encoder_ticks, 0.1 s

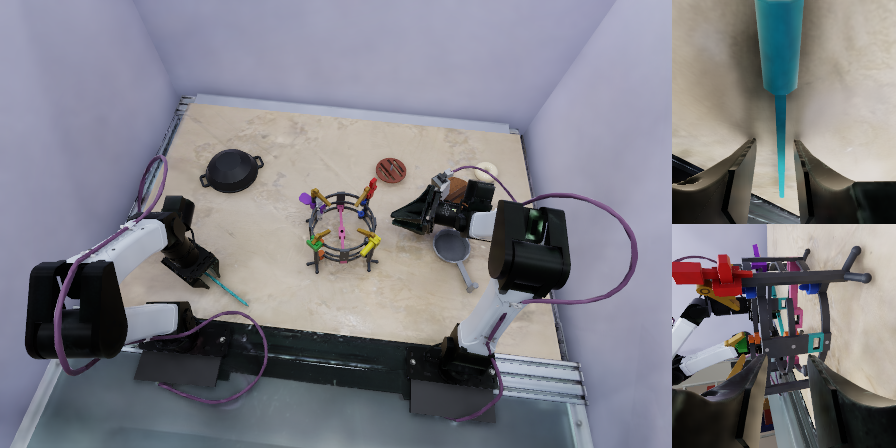R joints -5 109 46 15 -74 38, 333 -163 94, 28 94 -22, 3 -23 -97, 33. L joints 5 72 30 -48 0 -54, 145 291 14, 0 0 -100, 87 -49 1, 31. Camera -118 -37 864, 47 3 -88, 10 -99 2
1991,3284,2572,2224,1211,2482,33,2106,2862,2391,1504,2046,1431,31

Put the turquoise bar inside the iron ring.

1991,3284,2572,2224,1211,2482,33,2101,2864,2387,1524,2038,1422,31
